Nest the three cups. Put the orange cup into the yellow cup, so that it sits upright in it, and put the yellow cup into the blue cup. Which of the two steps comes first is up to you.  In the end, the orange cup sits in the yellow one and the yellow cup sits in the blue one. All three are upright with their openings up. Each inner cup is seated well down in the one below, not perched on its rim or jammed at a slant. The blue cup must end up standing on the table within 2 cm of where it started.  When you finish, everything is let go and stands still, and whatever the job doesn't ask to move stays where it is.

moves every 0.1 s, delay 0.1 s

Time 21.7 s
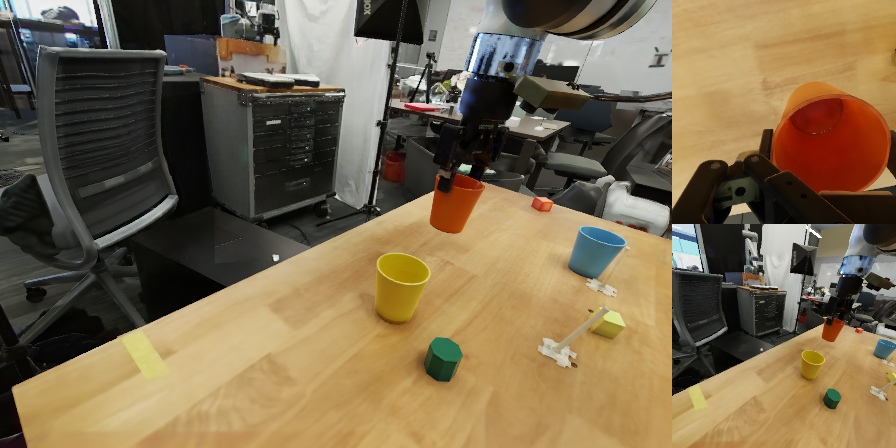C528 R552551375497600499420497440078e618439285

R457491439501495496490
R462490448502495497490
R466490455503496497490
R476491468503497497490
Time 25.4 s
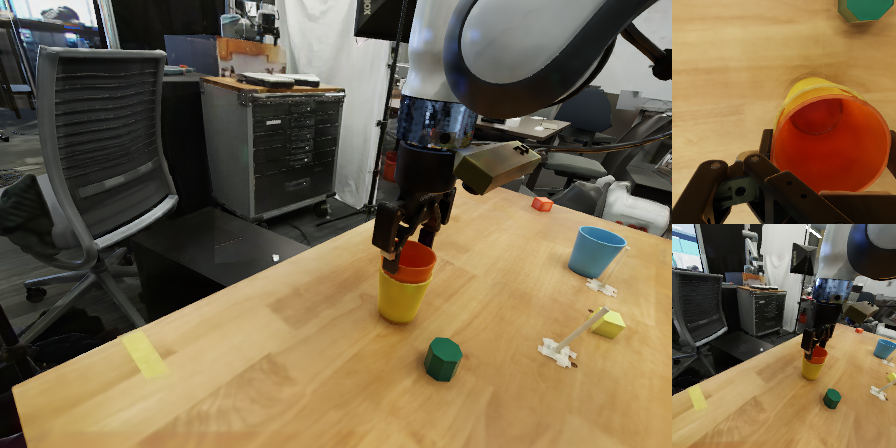C528 R530569348503600498427501431078e608443281

R497504501501500503490
R497504501501500503514
R497504501501500503510
R497504501501500503510
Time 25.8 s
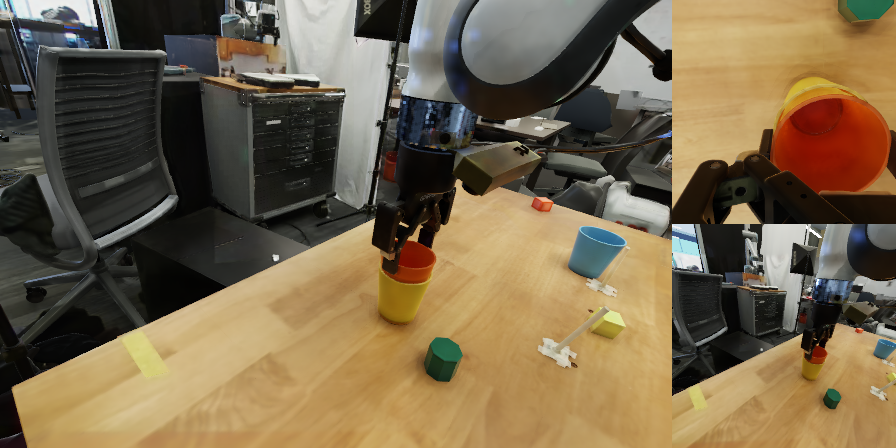C528 R530569348503600499427501431080e608443281

R498504500501500502505
R499503500
hold
hold
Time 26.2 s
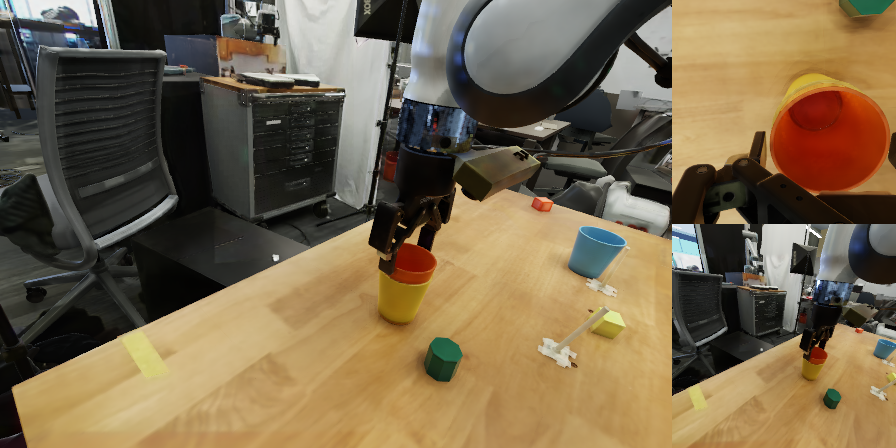C528 R530570348501600500427501431088e608443281

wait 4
R499506499
R499512499
R499516499
R499519500
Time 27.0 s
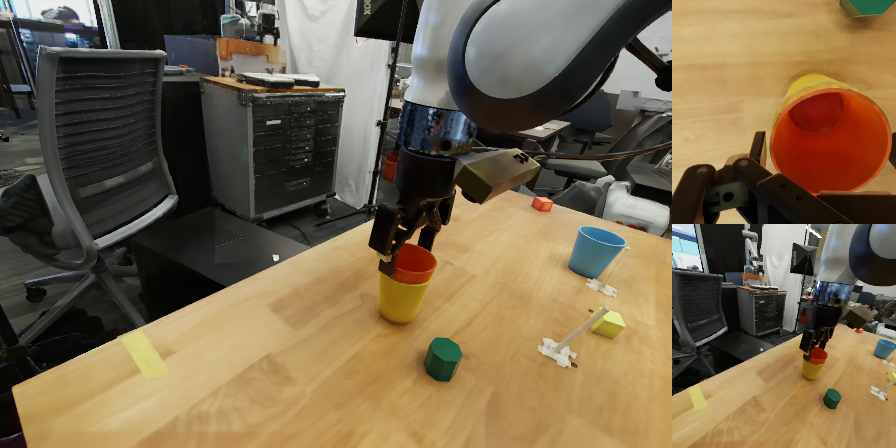C528 R530571348501600500427501431088e608443281

R498515500
R498510500
R497505501
R497502501
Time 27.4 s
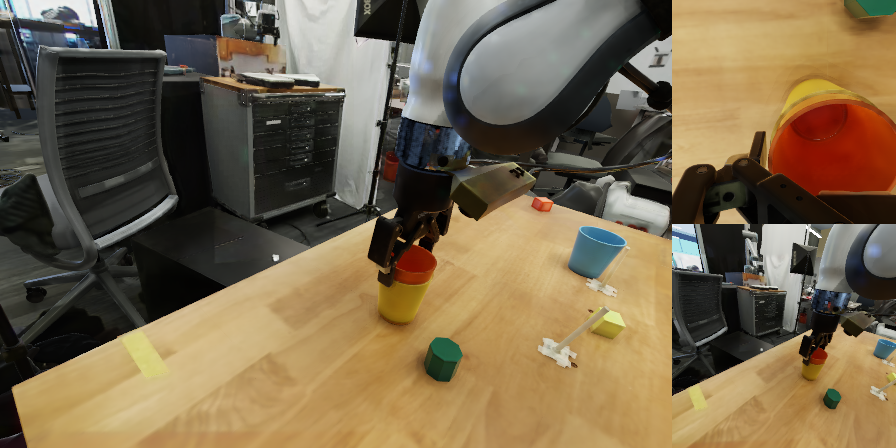C528 R530575348501600500427501431088e606444282

R497501501
R497501501
R497501501
R498501501
R498501501
R498501502
R498501502
R499501502
hold
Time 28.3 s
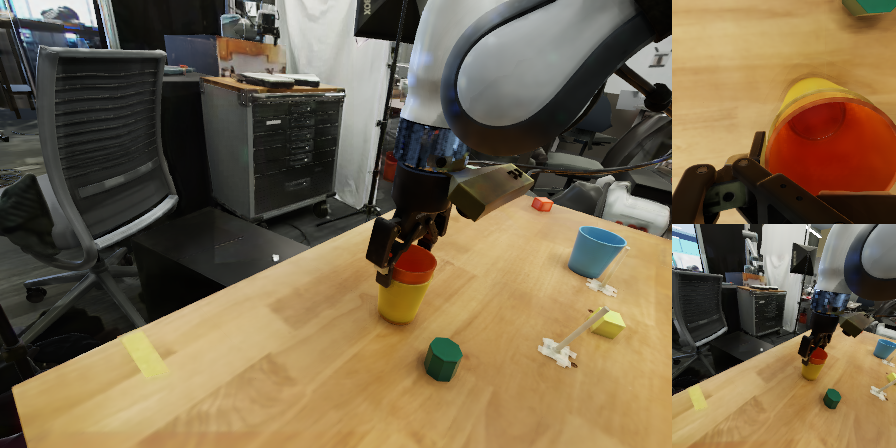C528 R529575348501600500427500431088e606445283

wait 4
R503499498
R505499497
R505499497
R505499497
R504499497500500500460
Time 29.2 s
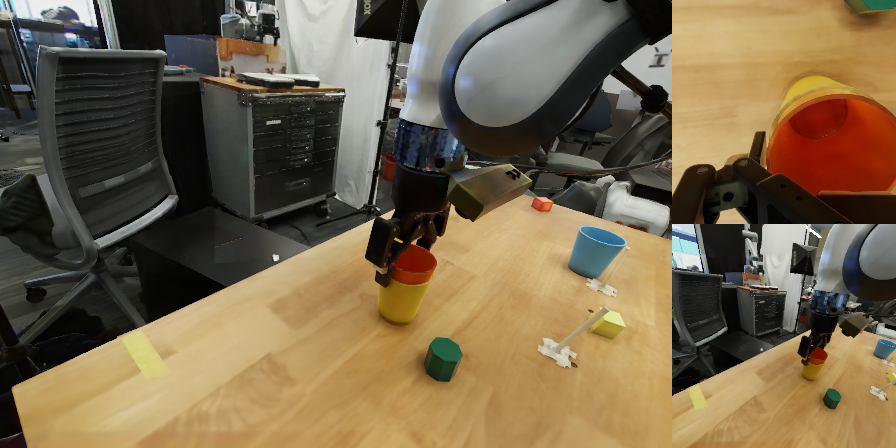C528 R529576348501600500427500431088e606445283

R504499496500500500460
R504499496500500500460
R504499496500500500460
R504499497500500500460
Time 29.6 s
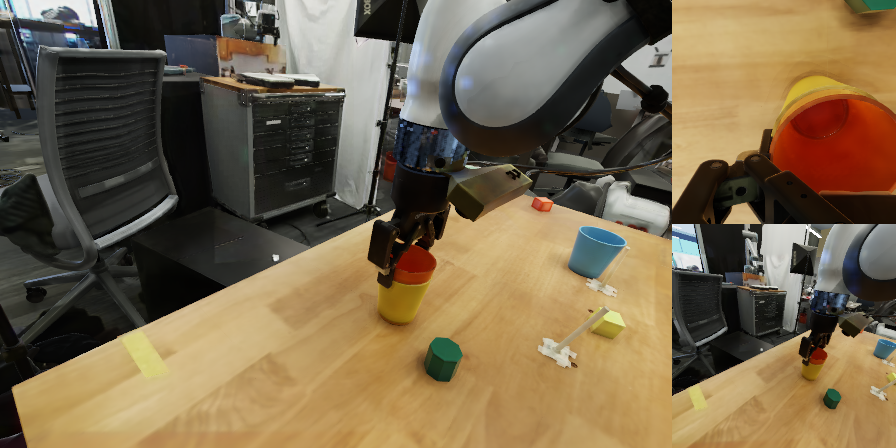C528 R529576348501600500427500431078e606445283

R504499497500500500460
R503499497
R502499498
hold
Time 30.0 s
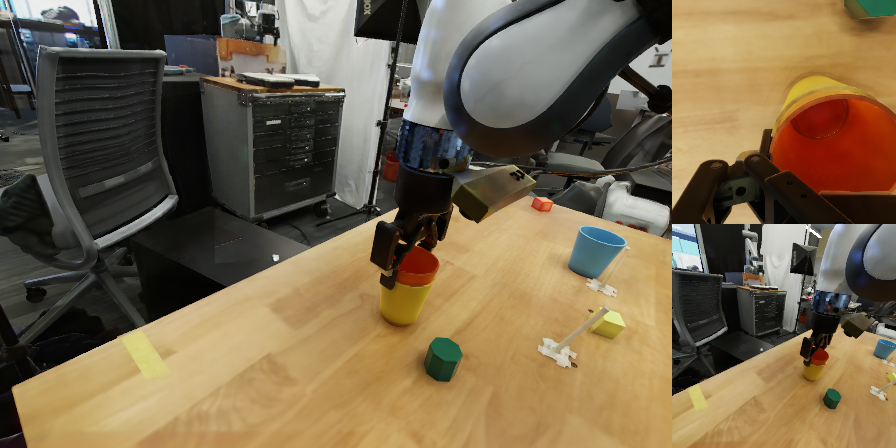C528 R530576348501600500427500431078e607444283

hold
R500489501
R501479502
R508462505
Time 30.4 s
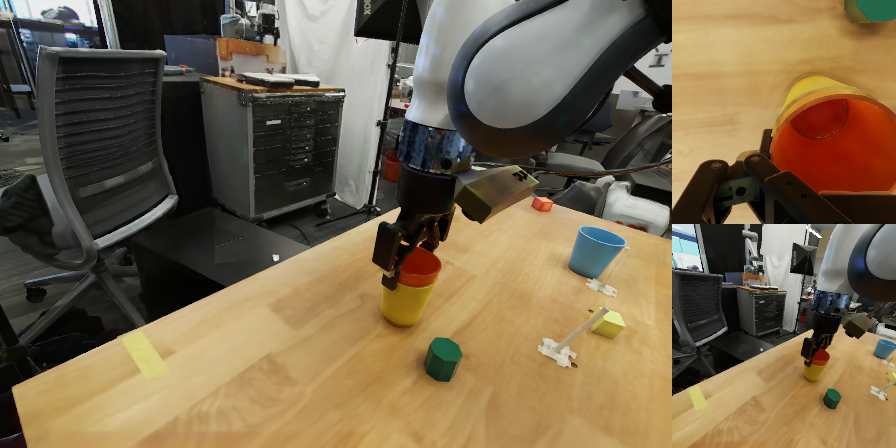C528 R531575347500600500427500431078e607443282

R517448507500501500490
R535440512499503499490
R549437516499505499490
R564445520499507498490
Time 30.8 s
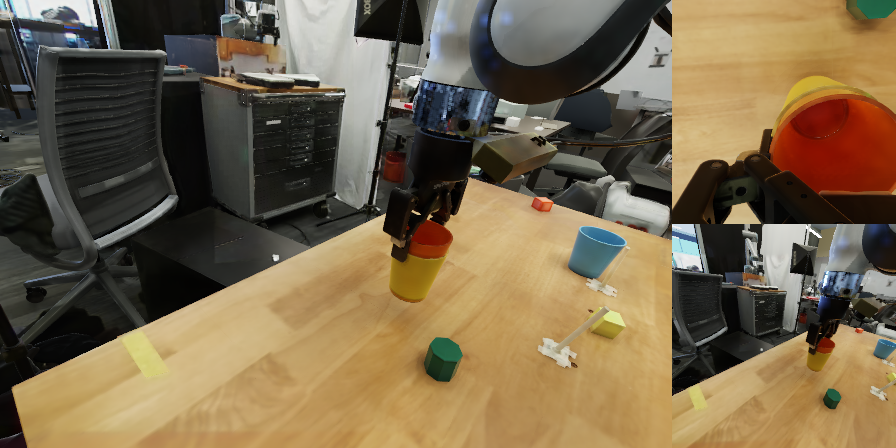C528 R533565350499600501427500432078e611440280

R572455522498508498490
R577470523498509498490
R578482523498510499490
R578491524499511499490
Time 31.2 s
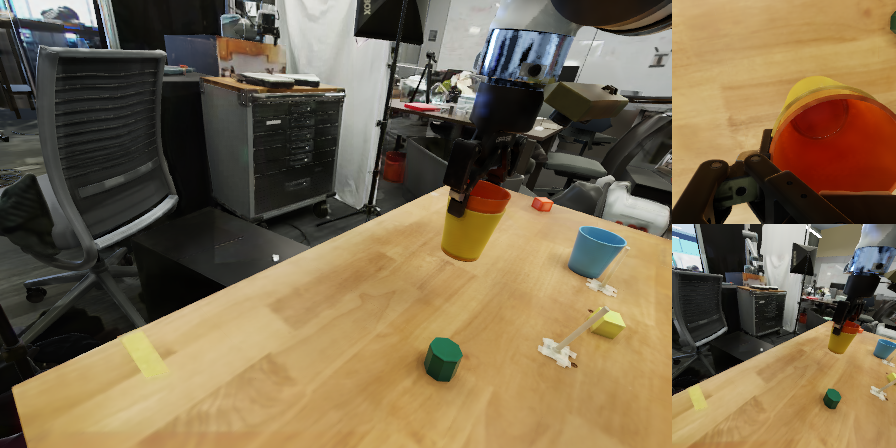C528 R555551359500600501421500438078e624432275

R577495524499512499490
R575495526499512499490
R574495528500513500490
R573494530500513500490
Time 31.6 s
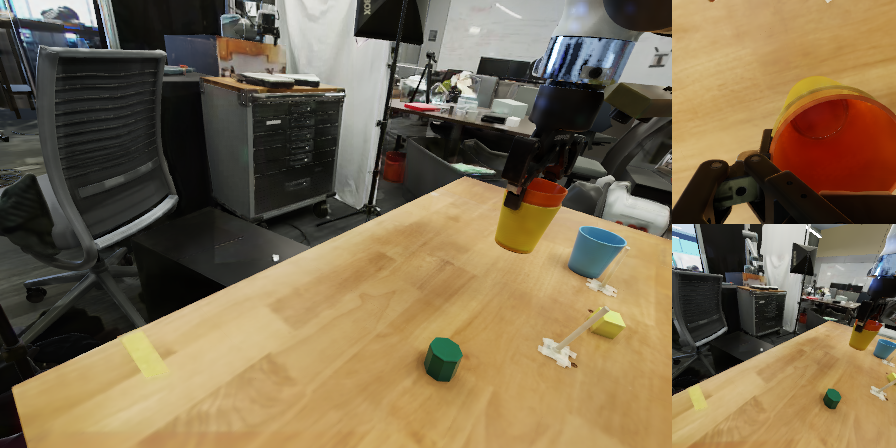C528 R579550366501600499414500449078e631429274

R573494531501513501490
R572494532501513501490
R572495532501513501490
R571495534501512500490
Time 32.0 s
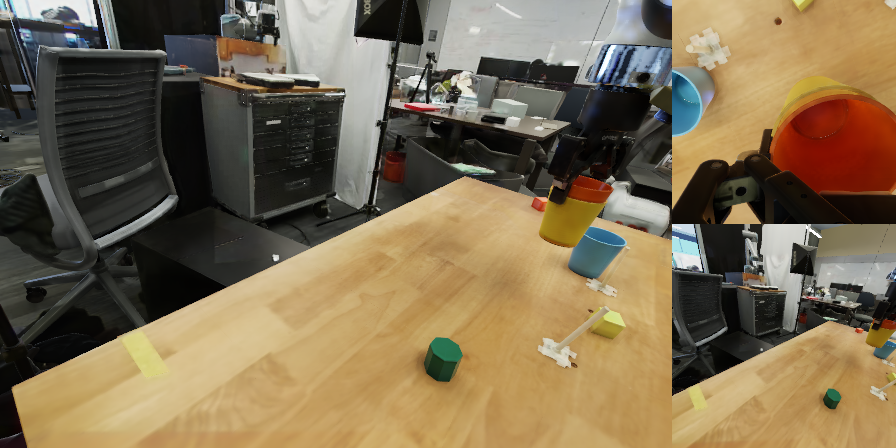C528 R602550375501600498408500461078e637428274

R571496535501512500490
R563496533501511500490
R556497533501510500490
R542498531501508499490
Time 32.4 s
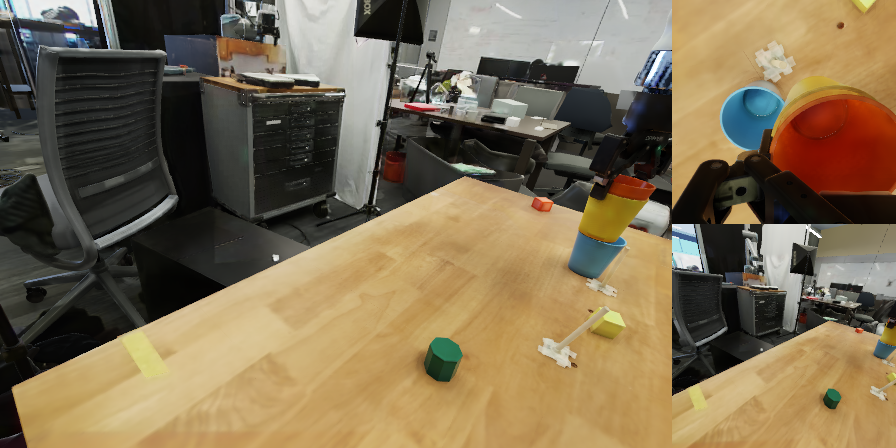C528 R624550381499600499404499472078e641428276

R532499529501507498490
R520500525500505498490
R512499522500503498490
R506499519
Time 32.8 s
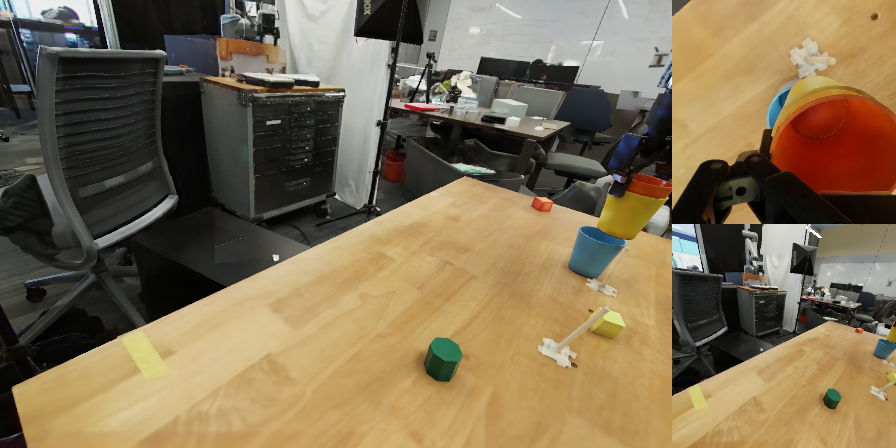C528 R634550385499600499402499479077e642429278

R504498517
R503498516
R503497515
R503497515
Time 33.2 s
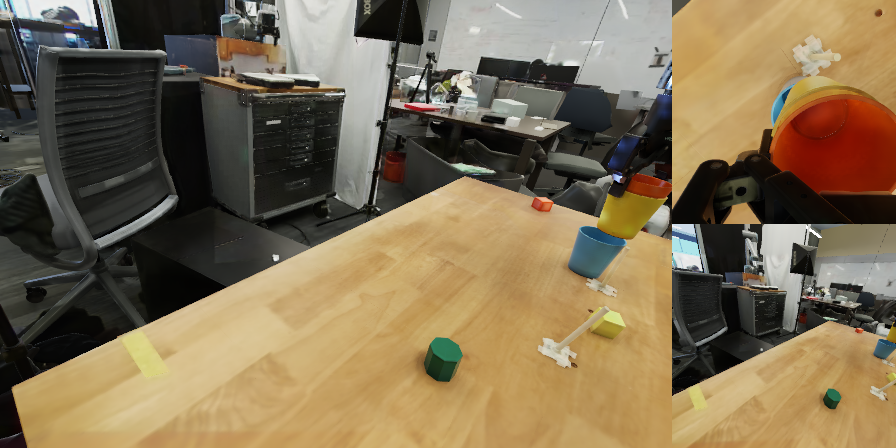C528 R635550386499600500402499480077e642429279

R502497513
R501498509
R500498505
R499499501
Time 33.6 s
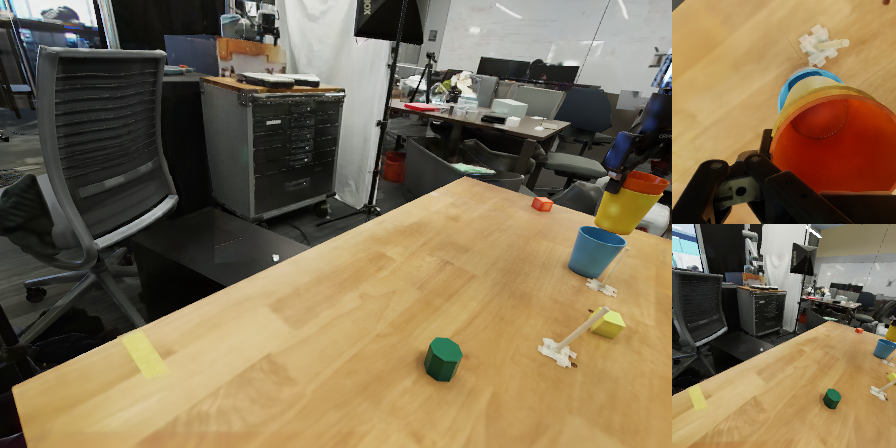C528 R636550389500600500402500480077e641430281

R499499499
R498499498
R499499497
R499499497
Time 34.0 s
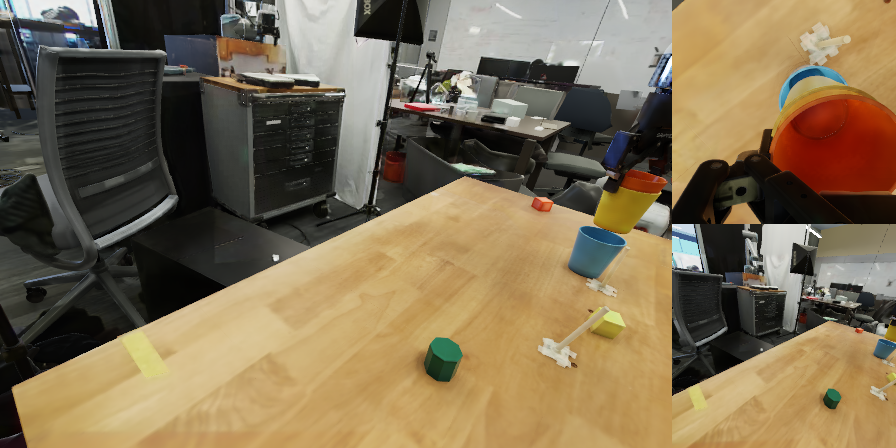C528 R636549390501600499402501480077e641431282

R499499498
R499499498
R500499498
R500499498
R500499498
R500499498
R500499498
R500499498
R500499498
R500499498
R500499498
R500500498
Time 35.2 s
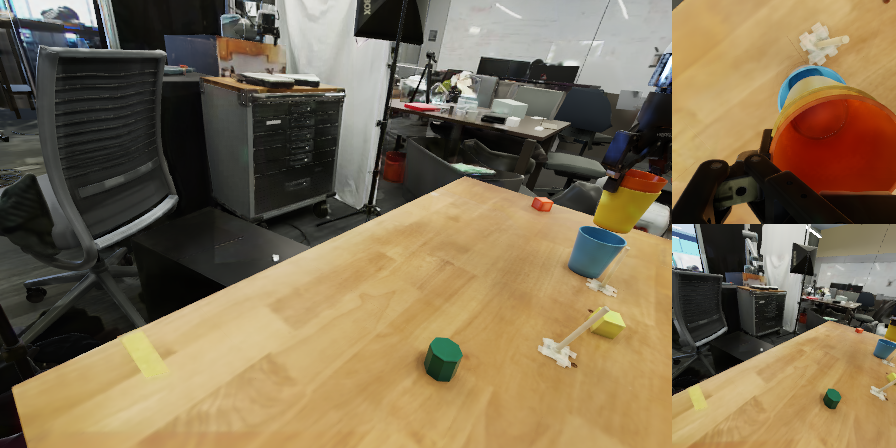C528 R636549390501600499402500480077e641431282

hold
hold
hold
hold
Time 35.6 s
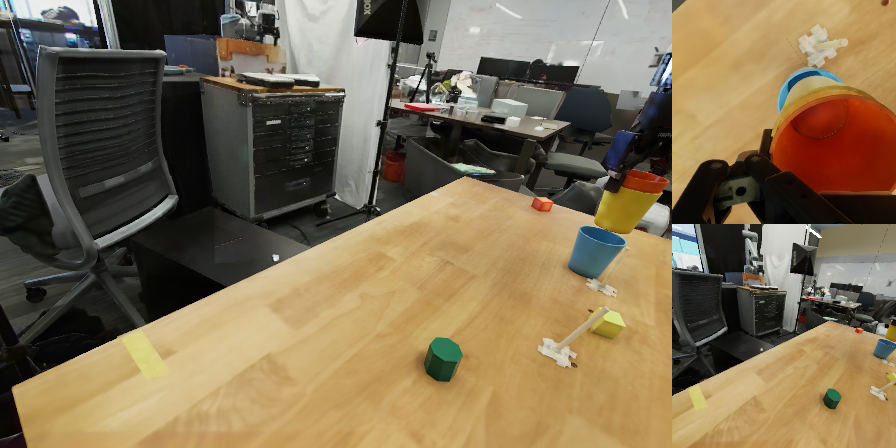C528 R636549389500600499402500480077e641431281

hold
R499502504
R499504506
R498509508
R498515510
R499536510
R499556511
R500561512
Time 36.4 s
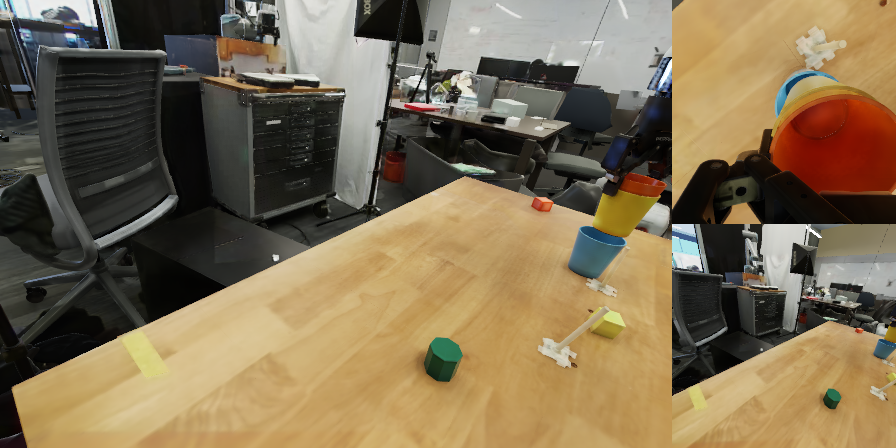C528 R635551389500600498402499481077e641431282

R500559511
R501544510
R501530509
R501517508
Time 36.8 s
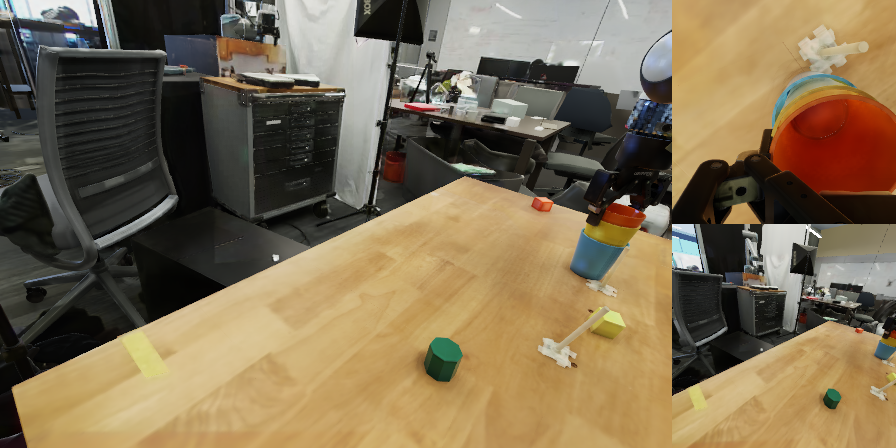C528 R635567389501600497402500481077e637436290

R501509508
R501506507
R501506507
R501506507502499501514
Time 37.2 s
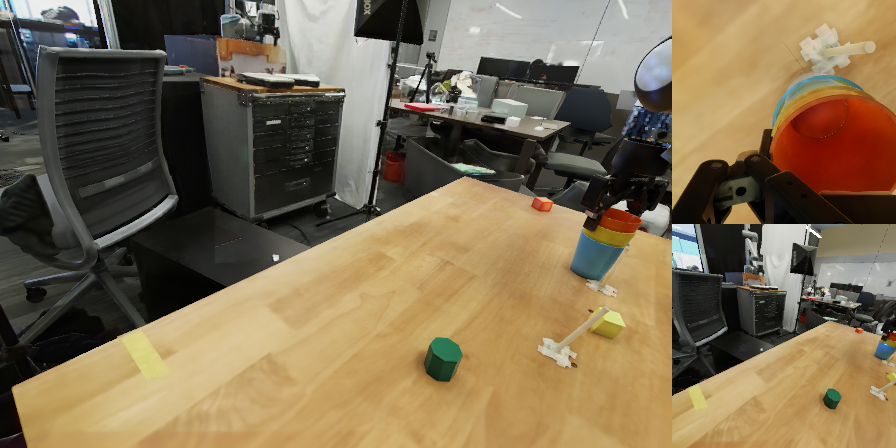C528 R635569389501600497402501481077e636437291

R501506506502499501511
R501506504501499500511
R500505503501499500505
R500503501
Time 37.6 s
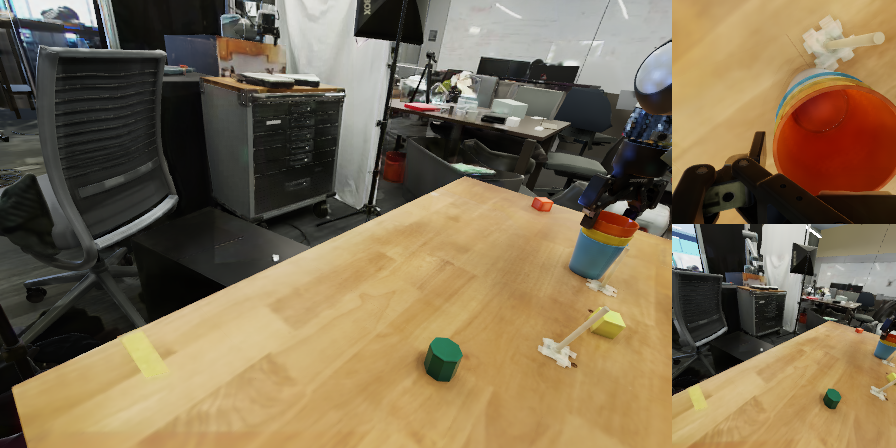C528 R635570391500600500402500480088e637437292

hold
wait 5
R500491500
R500483500
R500467500
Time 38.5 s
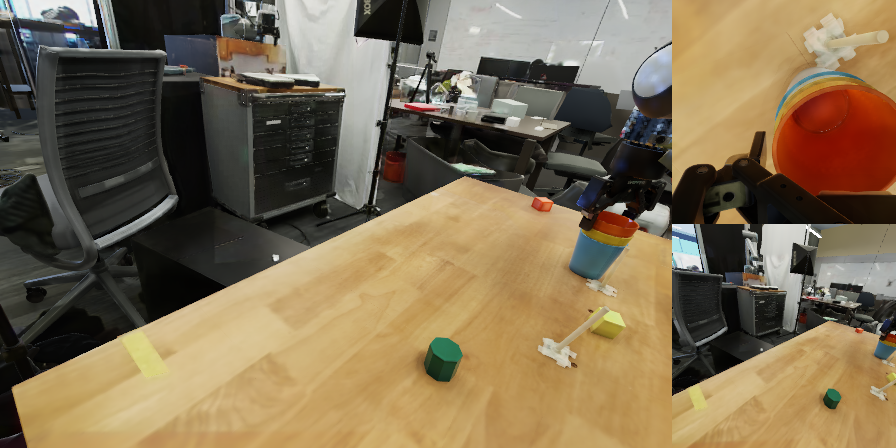C528 R635570391500600500402500480088e637437292

R500453499
R501446496
R503444494497501499500
R504455492497501498500
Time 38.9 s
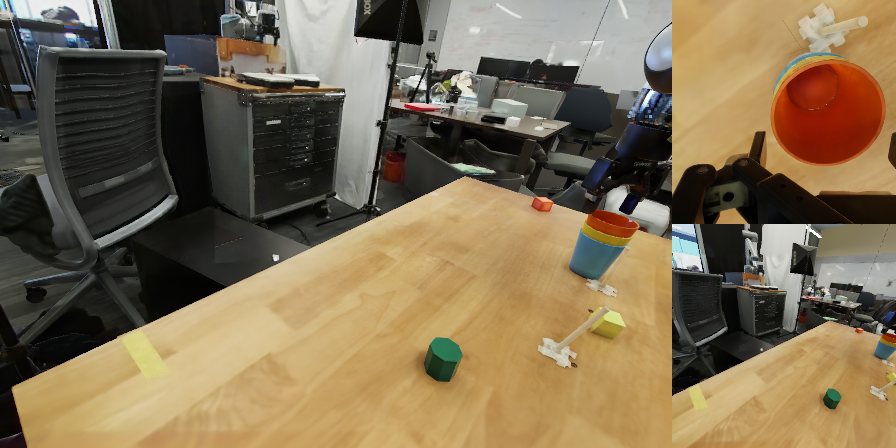C528 R634562393498600502402499479088e638435289

R505467492497501497500
R505481492497501496500
R504490492497502496500
R504494493497502496500
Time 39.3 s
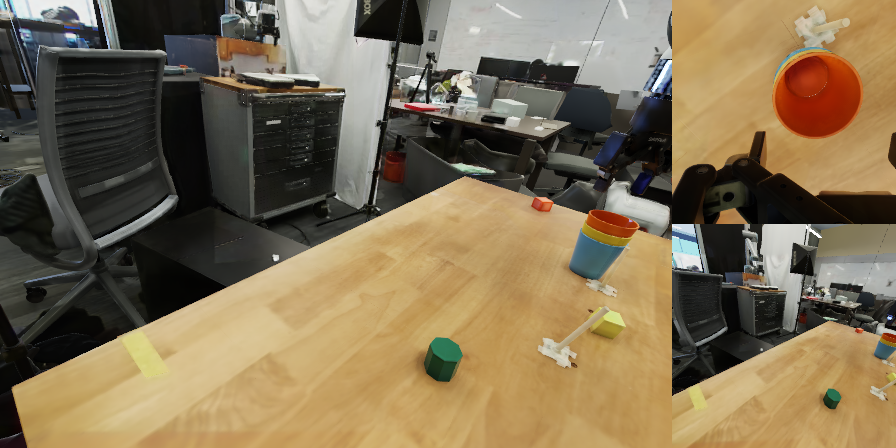C528 R634552393497600502402498479088e640432284

R504495493497502496500
R504495493497502496500
R504495493497502496500
R502495495497501497500
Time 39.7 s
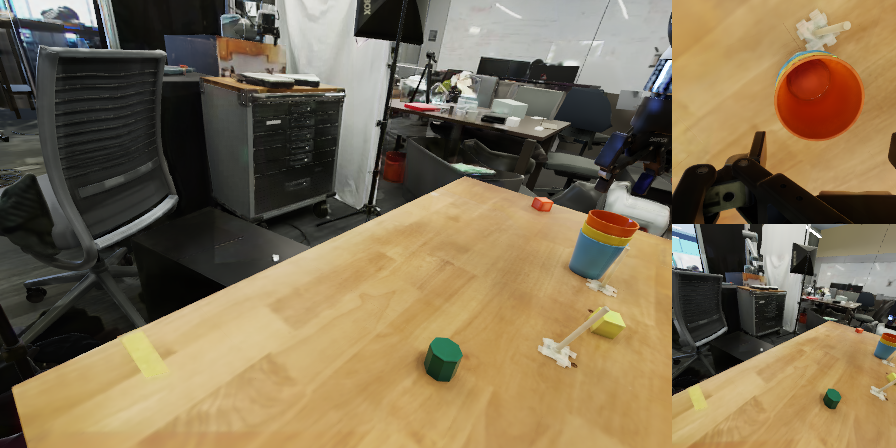C528 R635552392499600501402499479088e640432283

R501495497
R501496499
R501498500
hold
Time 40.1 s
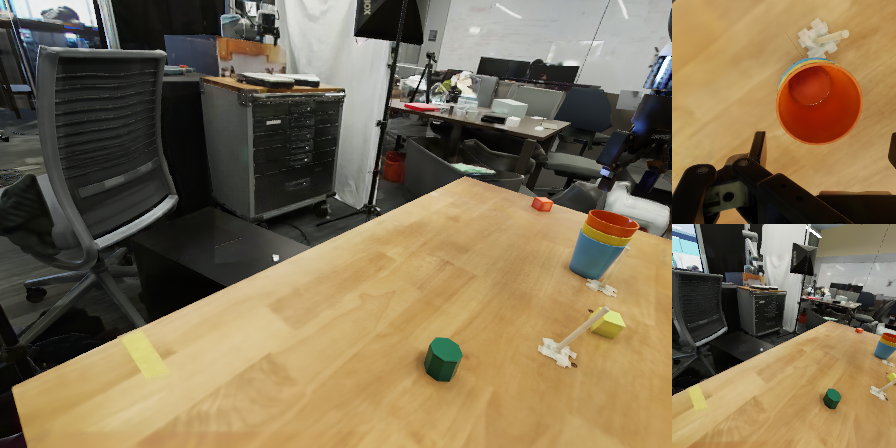C528 R635550391501600499402500480088e640431283

hold
hold
hold
hold
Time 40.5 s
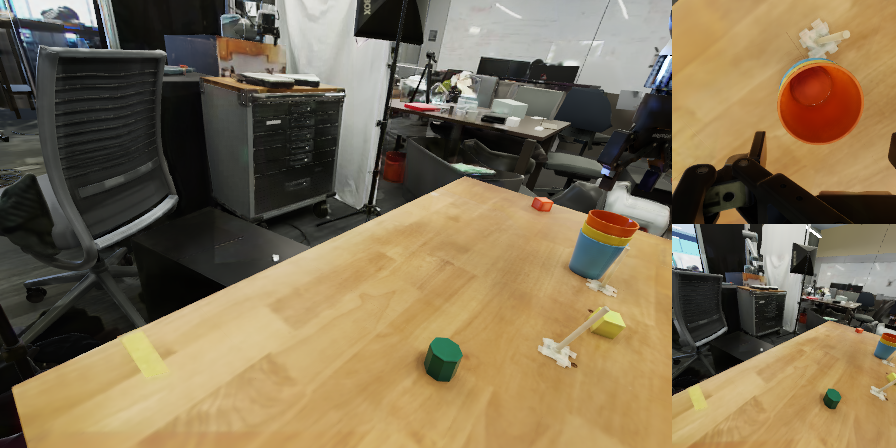C528 R635550391501600499402501480088e640431283

hold
hold
hold
hold
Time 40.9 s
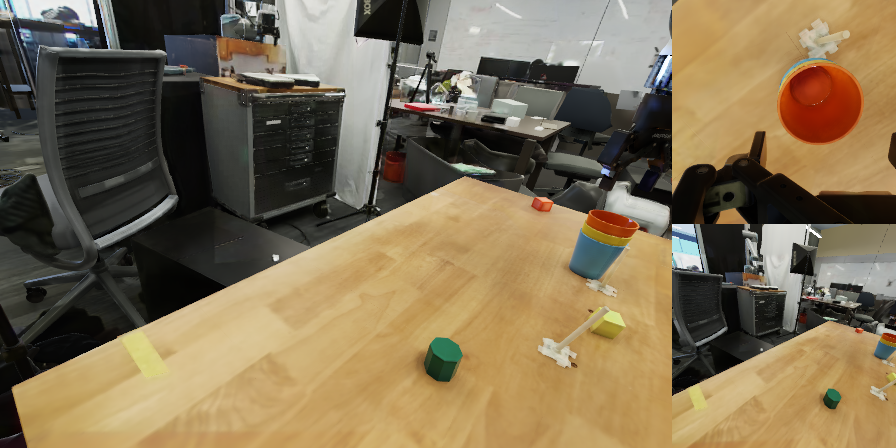C528 R635550391501600499402501480088e640431283

hold
hold
hold
hold
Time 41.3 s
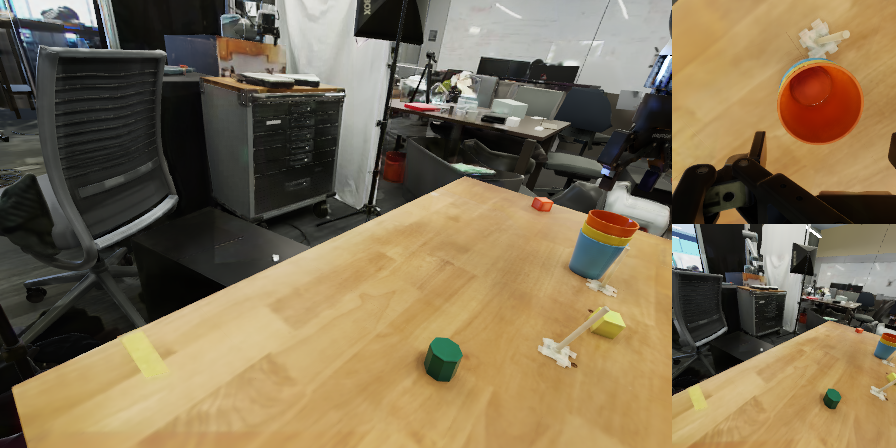C528 R635550391501600499402501480088e640431283

done
